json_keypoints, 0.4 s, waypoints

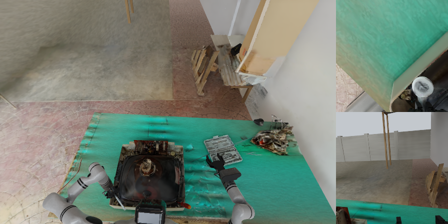R 423 -321 361, 92 27 -28, 27 -96 -3, 62. L 230 273 136, -9 -10 -99, 73 -69 0, 10. Camera -59 -62 1310, 65 3 -76, 6 -100 2
{"right": {"points": [312.3, -353.7, 394.6, 411.9, -282.0, 362.8, 434.1, -360.9, 360.1]}, "left": {"points": [240.6, 285.2, 255.0, 240.6, 263.1, 136.1, 219.0, 283.6, 136.0]}}

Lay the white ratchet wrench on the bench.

{"left": {"points": [242.6, 314.9, 290.7, 238.9, 297.2, 171.6, 224.4, 311.0, 171.7]}}
